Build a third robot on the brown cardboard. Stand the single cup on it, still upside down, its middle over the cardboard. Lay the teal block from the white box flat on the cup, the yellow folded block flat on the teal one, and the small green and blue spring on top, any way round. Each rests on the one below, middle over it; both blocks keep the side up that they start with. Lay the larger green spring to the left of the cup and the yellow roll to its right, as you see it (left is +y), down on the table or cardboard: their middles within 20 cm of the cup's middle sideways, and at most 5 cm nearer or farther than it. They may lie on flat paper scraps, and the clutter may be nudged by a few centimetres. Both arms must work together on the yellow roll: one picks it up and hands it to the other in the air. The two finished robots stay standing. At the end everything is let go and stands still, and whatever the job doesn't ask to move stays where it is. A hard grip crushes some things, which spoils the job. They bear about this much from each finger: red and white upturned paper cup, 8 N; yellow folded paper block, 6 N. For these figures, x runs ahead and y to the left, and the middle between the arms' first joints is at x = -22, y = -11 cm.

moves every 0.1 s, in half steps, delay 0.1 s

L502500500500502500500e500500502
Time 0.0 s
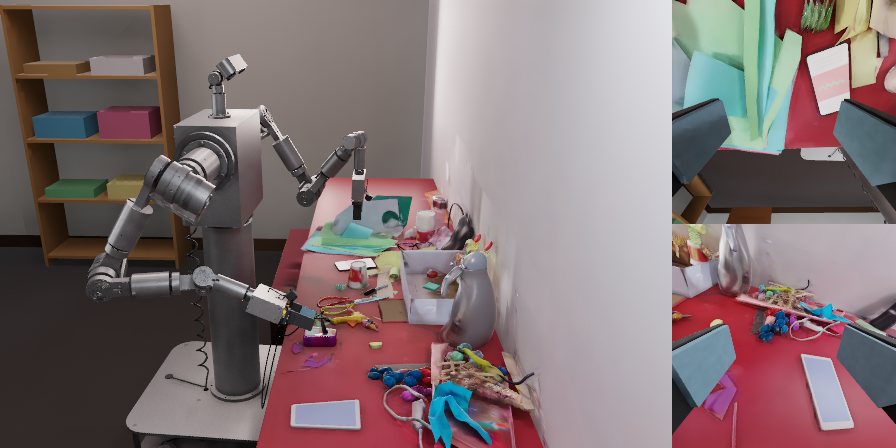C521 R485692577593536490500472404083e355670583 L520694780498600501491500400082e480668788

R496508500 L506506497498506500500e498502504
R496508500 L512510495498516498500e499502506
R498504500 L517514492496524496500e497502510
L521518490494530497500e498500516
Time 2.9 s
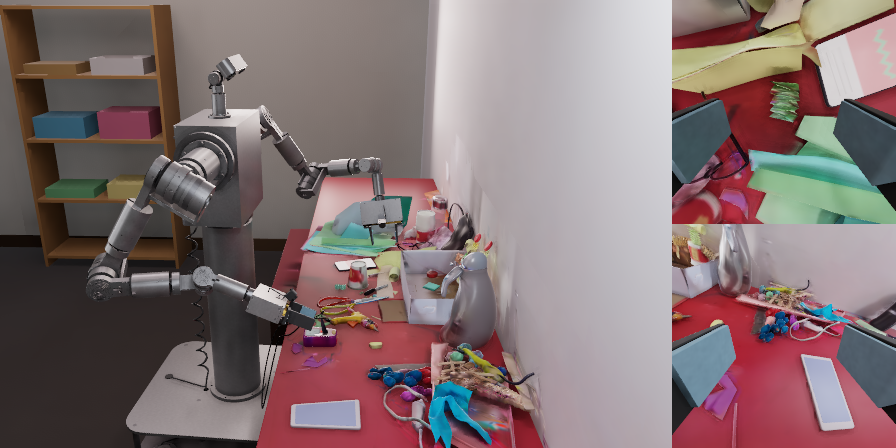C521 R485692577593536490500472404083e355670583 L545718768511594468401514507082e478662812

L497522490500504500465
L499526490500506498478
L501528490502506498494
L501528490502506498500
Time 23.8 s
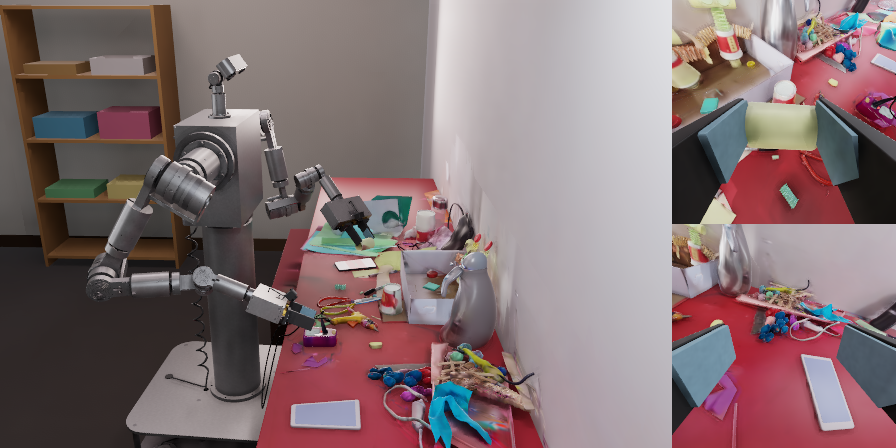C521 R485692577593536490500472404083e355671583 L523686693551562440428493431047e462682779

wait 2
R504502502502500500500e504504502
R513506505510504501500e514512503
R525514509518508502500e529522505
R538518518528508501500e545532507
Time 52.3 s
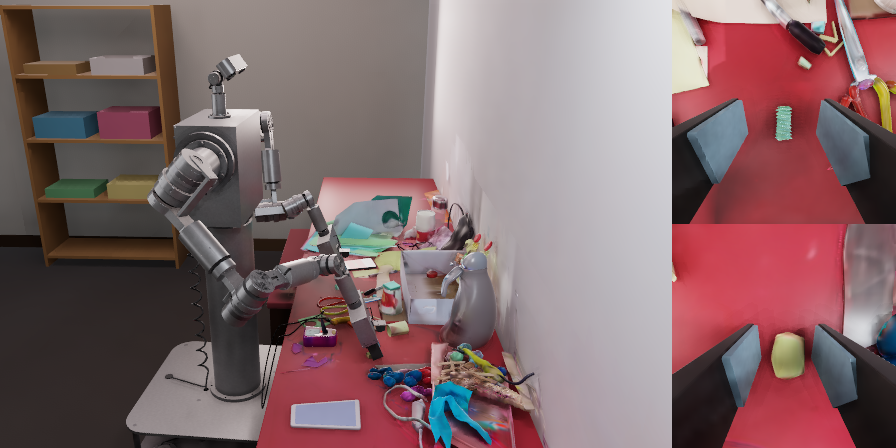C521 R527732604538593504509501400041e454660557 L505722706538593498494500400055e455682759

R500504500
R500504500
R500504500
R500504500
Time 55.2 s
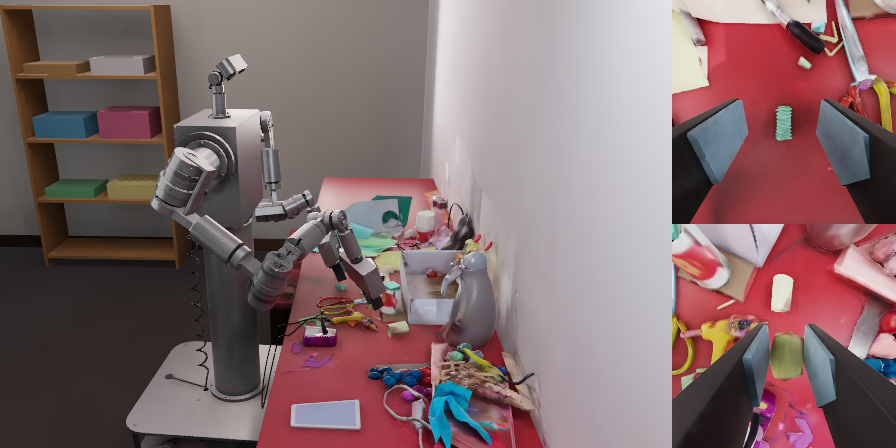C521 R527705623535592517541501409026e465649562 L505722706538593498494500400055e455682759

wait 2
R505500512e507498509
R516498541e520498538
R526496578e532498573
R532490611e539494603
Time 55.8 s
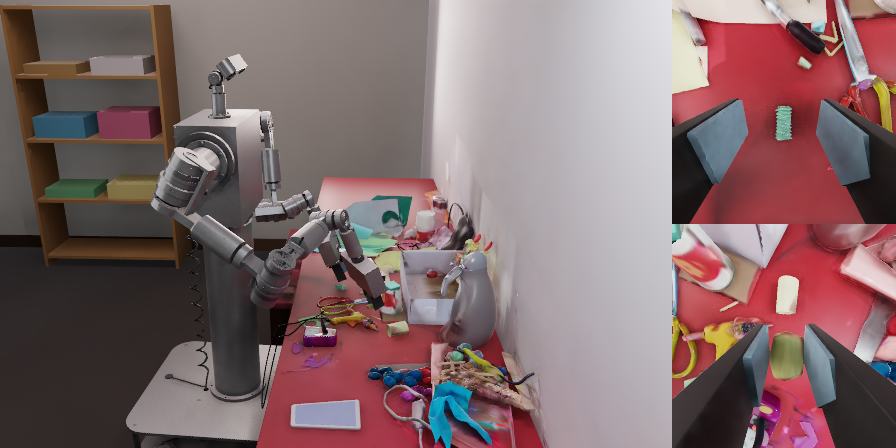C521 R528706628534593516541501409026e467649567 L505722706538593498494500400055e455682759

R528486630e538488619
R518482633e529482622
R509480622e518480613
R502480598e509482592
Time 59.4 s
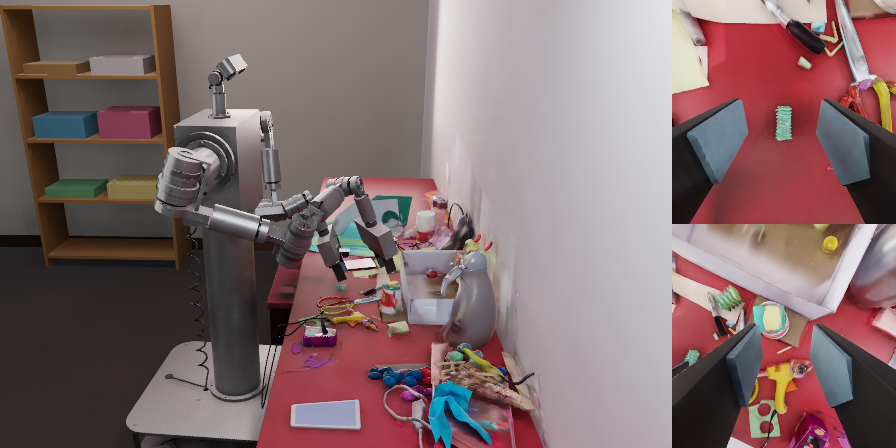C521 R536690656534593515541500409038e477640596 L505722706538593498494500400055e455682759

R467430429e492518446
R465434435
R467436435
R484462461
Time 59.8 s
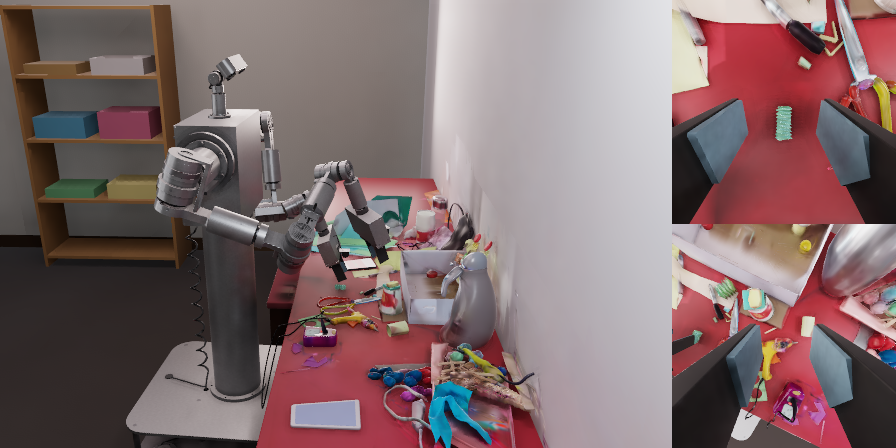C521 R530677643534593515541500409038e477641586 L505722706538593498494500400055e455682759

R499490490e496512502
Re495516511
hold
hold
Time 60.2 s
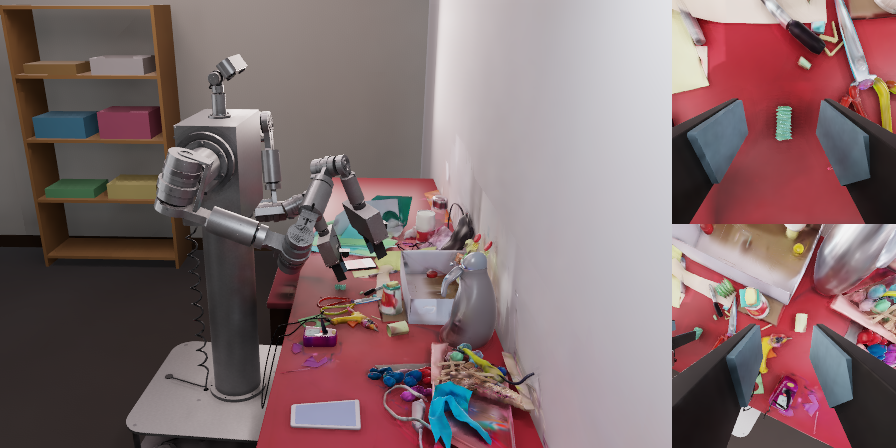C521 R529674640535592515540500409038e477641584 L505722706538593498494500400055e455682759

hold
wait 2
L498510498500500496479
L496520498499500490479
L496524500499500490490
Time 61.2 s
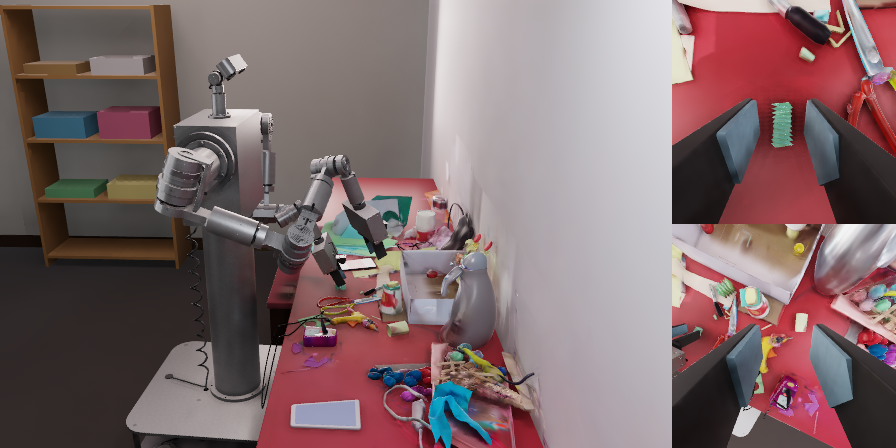C521 R529674640535592516541500409038e477641584 L505729705547588497495500400035e445686761

L498522500
L500512502500500500476e479502492
L500502502500500500476e479502490
L496502498500500502489
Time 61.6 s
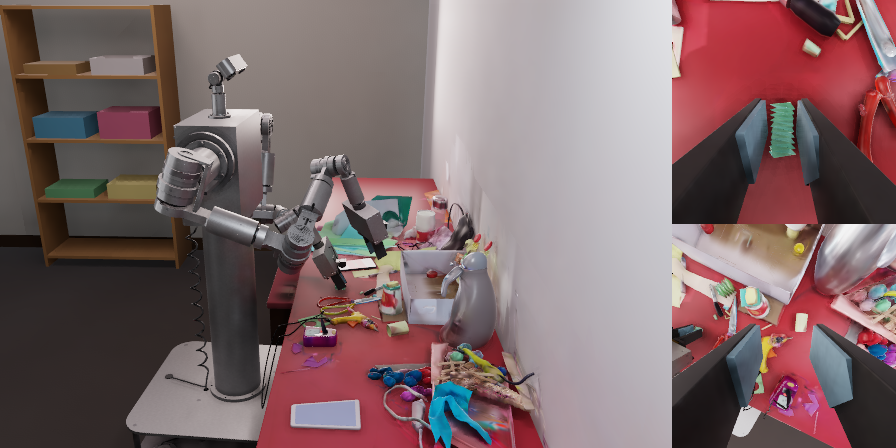C521 R529674640535592516541500409038e477641584 L505731706547588498495500400014e443686761

hold
hold
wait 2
L507474493500506500500
L516446484500510500500
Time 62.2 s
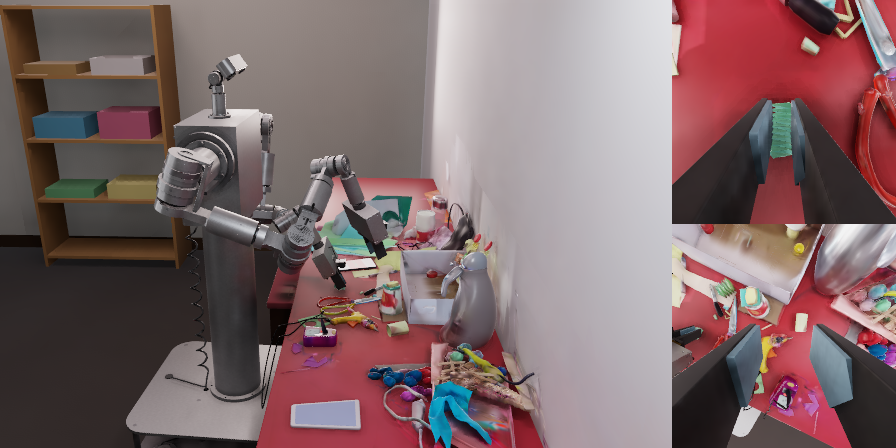C521 R529674640535592516541500409038e477641584 L505731705547588497494500400013e443686760

L533434468500522498500
L546436455500534498500
L551436452498536498500
L553436452498536500500e562466477
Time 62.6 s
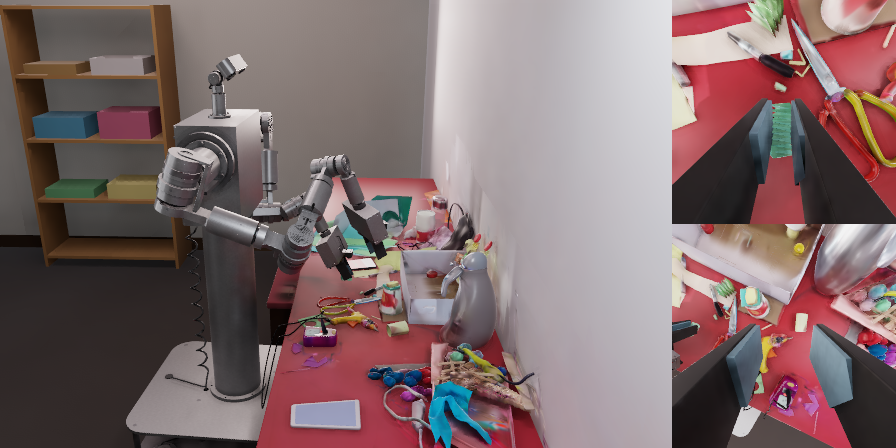C521 R529674640535592516541500409038e477641584 L511718698546588489475501403013e452682756

L553436452500536500500e566460479
L551436450500536498500
L531462473500520498500
L512488495
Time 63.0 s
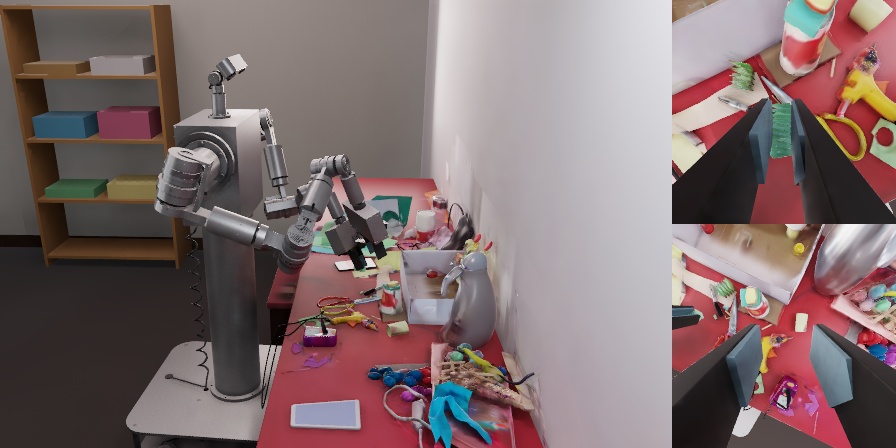C521 R529674640535592516541500409038e477641584 L522705688542588476450501413013e465675753

hold
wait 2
L503498494500504500500e508496501
L516496478502516500500e528482503
L530492463502530498500e551466505
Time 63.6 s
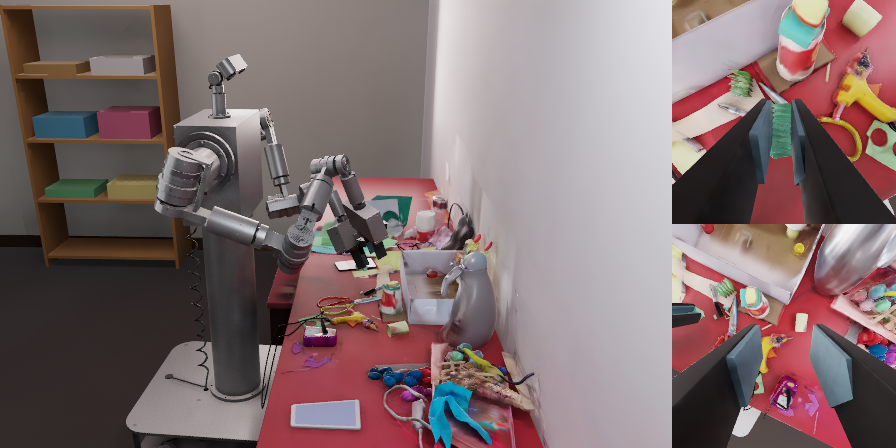C521 R529674640535592516541500409038e477641584 L522705687540588476447500415013e468672752

L542486457504536498500e567452507
L550480461504538500500e575438508
L555472466500534500500e573430510
L552468477498526500500e564434512
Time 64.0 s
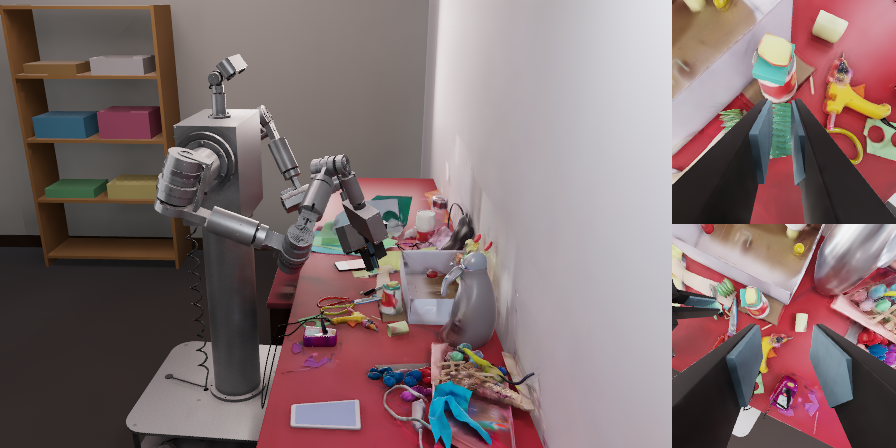C521 R529674640535592516541500409038e477641584 L532702677531589466425501434013e481661754

L545468483498518498500e547444507
L529478491498510498500e529464505
L512490499e512484503
L504498502
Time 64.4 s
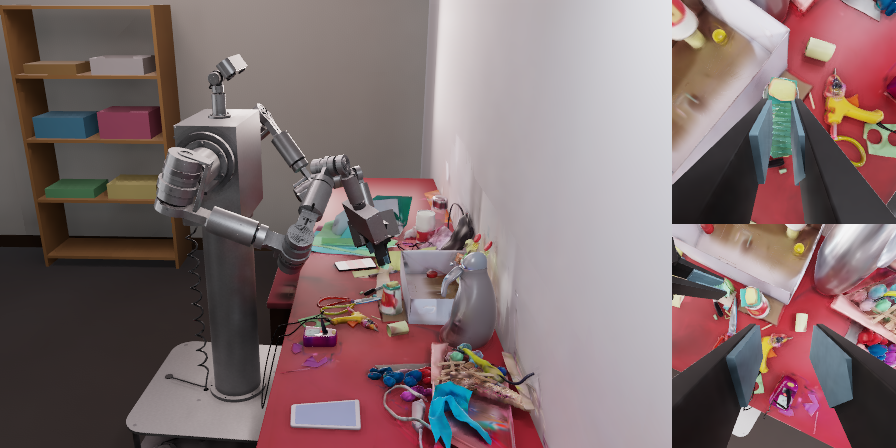C521 R529674640535592516541500409038e477641584 L538698674528588462419500441013e489652755

hold
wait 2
L505502491
L512506483
L512508481
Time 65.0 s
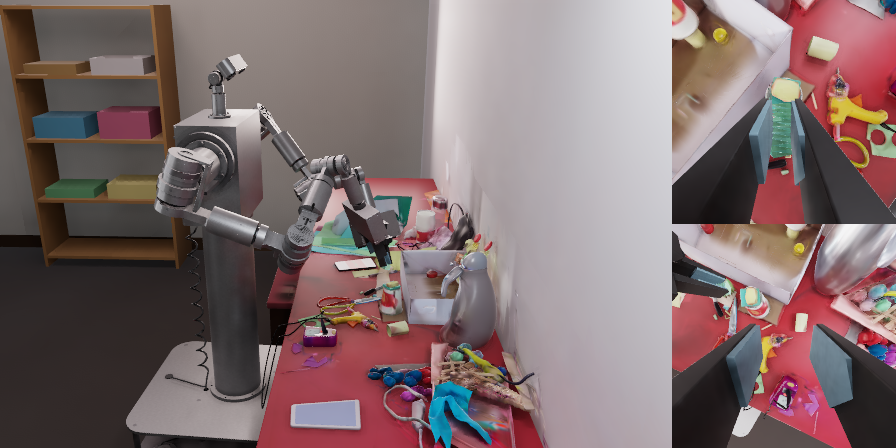C521 R529674640535592516541500409038e477641584 L539698674528588462419501441013e489652755

L512508483
L512510483
L512510481
L510512483
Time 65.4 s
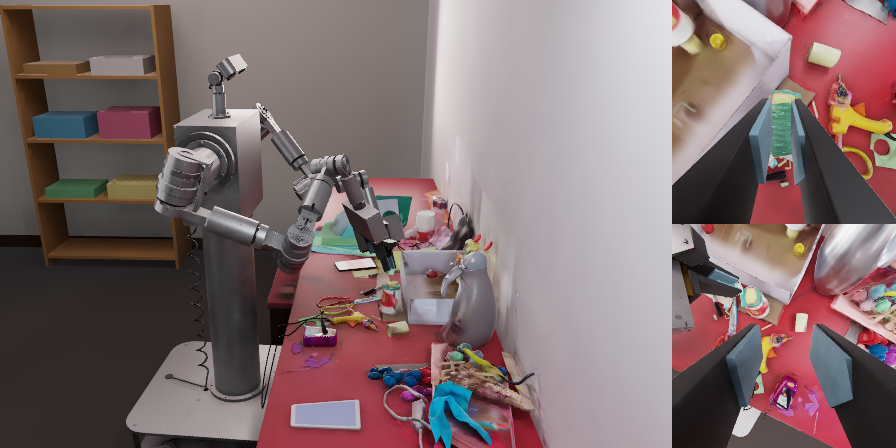C521 R529674640535592516541500409038e477641584 L542700670528588462419501441013e489649751

L510514485
L509516489
L505516489
L503516494
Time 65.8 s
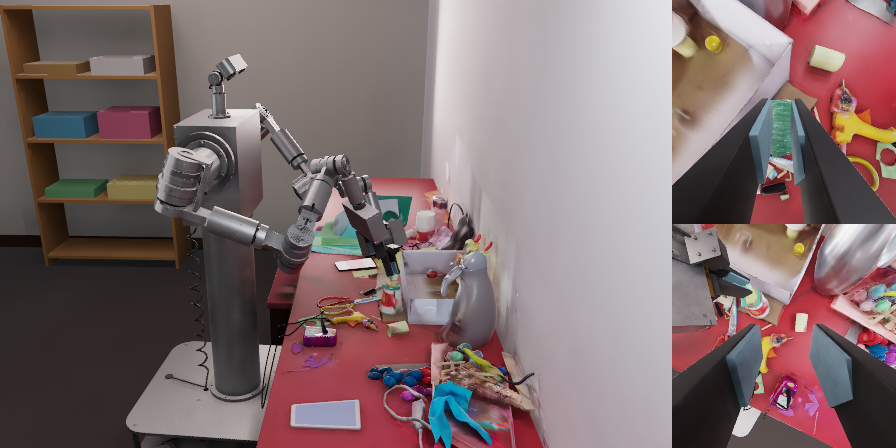C521 R529674640535592516541500409038e477641584 L544704667528588462419501441013e489647747

L502514498
L500508500502502500521
L498502500500502500521
L500500498500500500510
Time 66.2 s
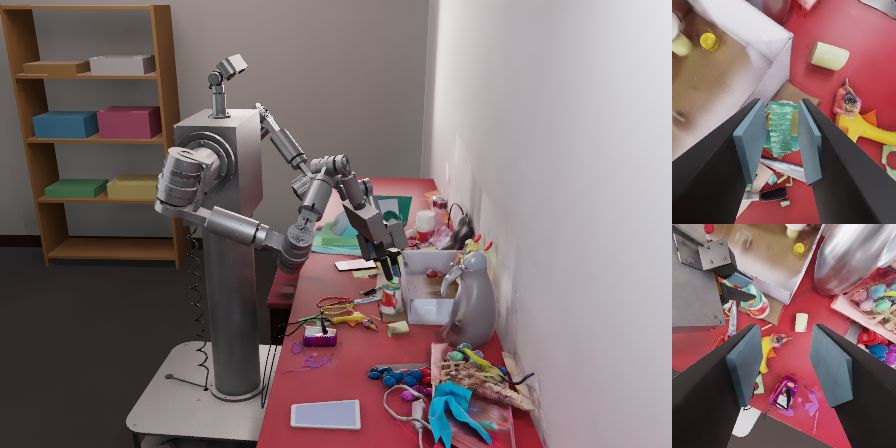C521 R529674640535592516541500409038e477641584 L544706666528588463419501442029e488646746

hold
hold
hold
L495470509
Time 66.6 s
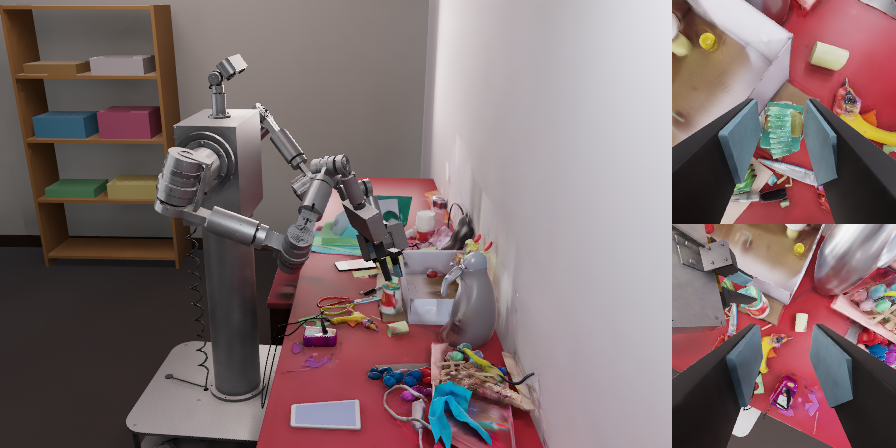C521 R529674640535592516541500409038e477641584 L544706666528588463419501442033e489646747

L490440515
L477428535
L465424552
L460430560
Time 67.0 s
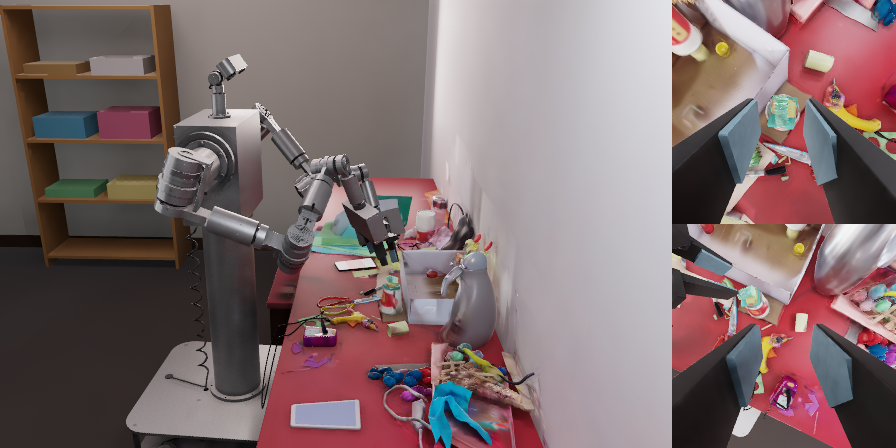C521 R529674640535592516541500409038e477641584 L540693671528588462419501442033e491647751

L458434559
L475462533
L495490509
hold
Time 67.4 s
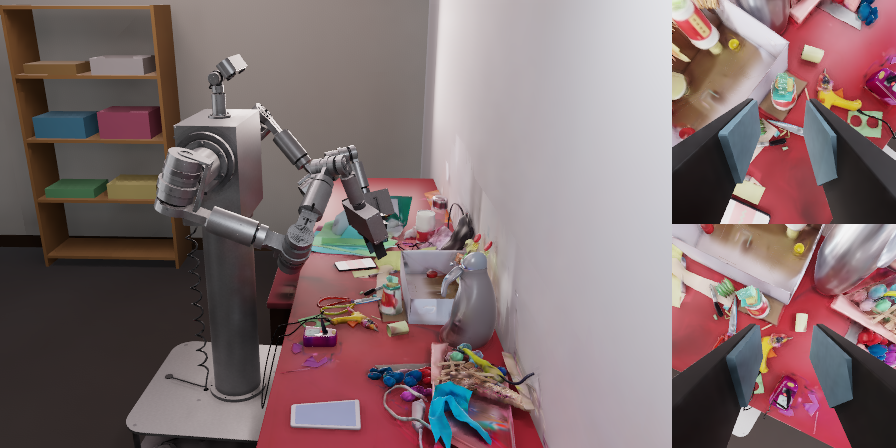C521 R529674640535592516541500409038e477641584 L534683681528588462419501442033e492649759

hold
hold
hold
hold
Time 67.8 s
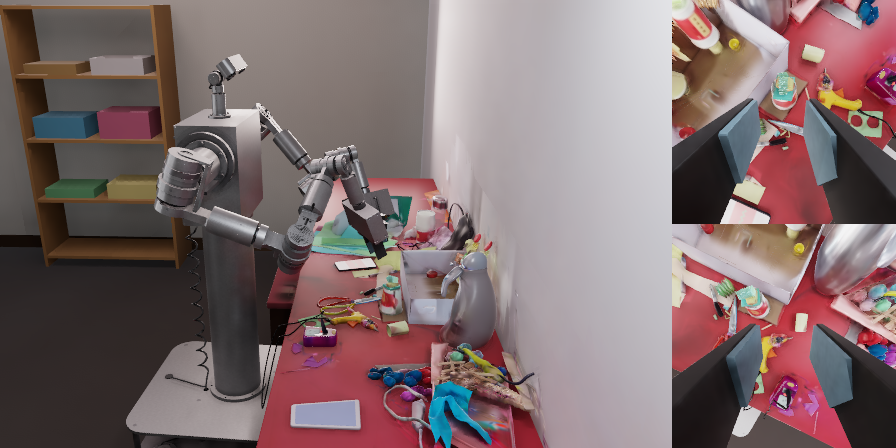C521 R529674640535592516541500409038e477641584 L534683681528588462419501442033e492649759

hold
hold
hold
hold
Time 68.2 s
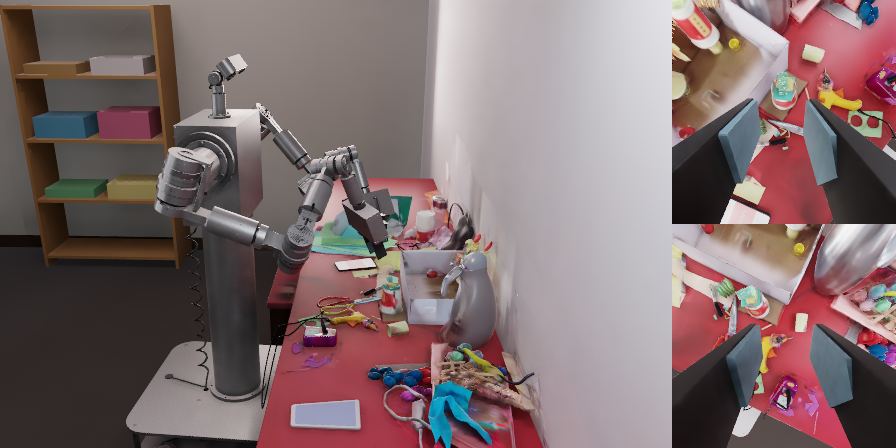C521 R529674640535592516541500409038e477641584 L534683681528588462419501442033e492649759

hold
hold
hold
hold
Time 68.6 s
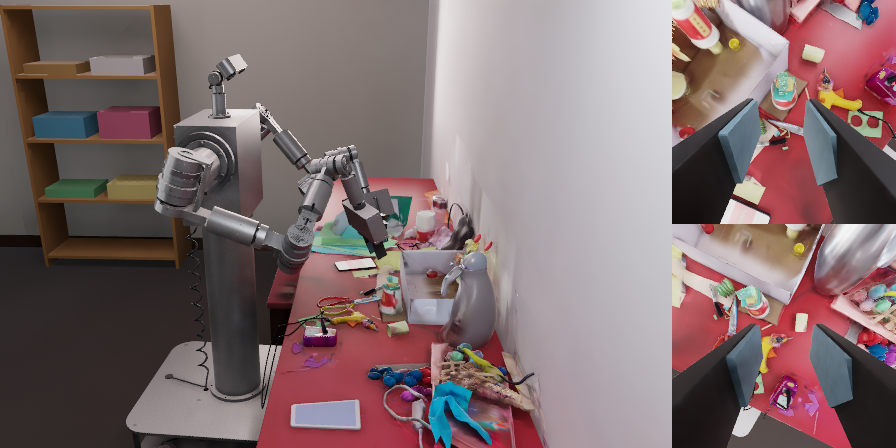C521 R529674640535592516541500409038e477641584 L534683681528588462419501442033e492649759

done
